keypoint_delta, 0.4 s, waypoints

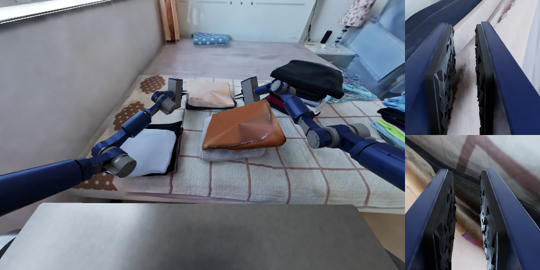R 238 489 745, -30 64 71, 25 77 -59, 11. L -108 462 746, 27 45 85, 13 -89 43, 9. Base. Camera 539, 1 76 65, 100 -2 0

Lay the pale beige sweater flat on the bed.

R494510499501503497499496502 L505512500504497500503505496 B500500500
